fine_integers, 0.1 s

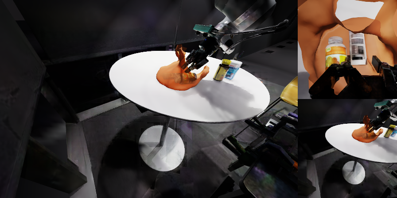R 620 71 52, 29 53 -80, 88 -48 -1, 53. Camera 288 515 259, 65 -44 -62, -53 -85 4
62041,7101,5221,-23232,-13761,-7770,5319

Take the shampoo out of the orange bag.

63050,7929,3420,-23232,-13840,-7726,5389
